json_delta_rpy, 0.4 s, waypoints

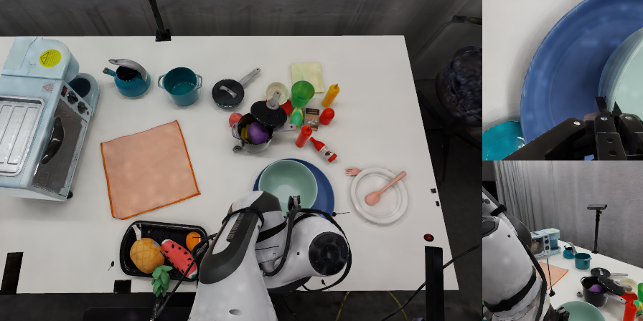R 452 -303 84, 31 1 -95, 95 4 31, 4. Camera 345 -165 882, 32 0 -95, 0 -100 0

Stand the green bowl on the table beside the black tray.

{"arm": {"position": {"x": 1.0, "y": 2.4, "z": 79.7}, "rotation": {"roll": 0.4, "pitch": -0.4, "yaw": -0.6}, "grip": 0.00}}
